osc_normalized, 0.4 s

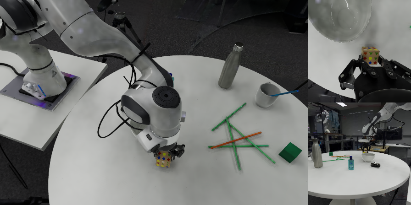R 666 -199 67, 1 2 -100, 99 16 1, 54. Camera 753 -544 800, -22 61 -76, 94 34 0

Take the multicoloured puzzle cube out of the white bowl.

[0.001, 0.004, -0.075, -0.003, 0.007, -0.016, 0.69]
